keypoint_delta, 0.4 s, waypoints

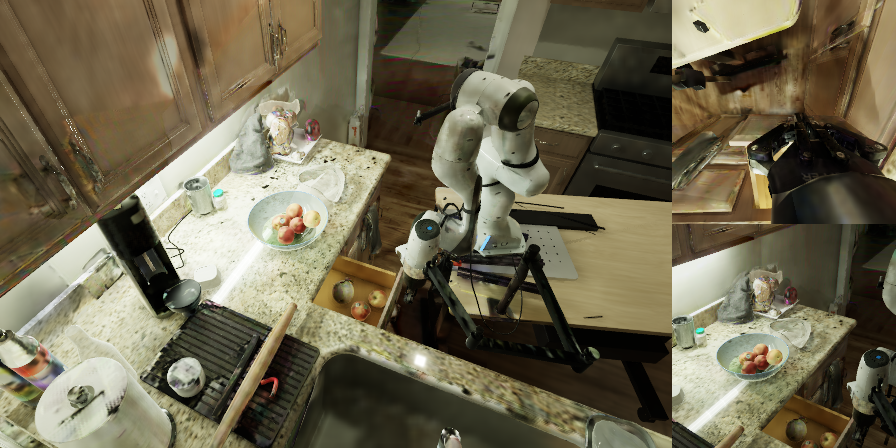R 249 1072 714, 0 100 0, -39 0 -92, 7. Camera 1027, 0 70 71, 100 0 0

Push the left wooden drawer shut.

R489585502498500494503500506
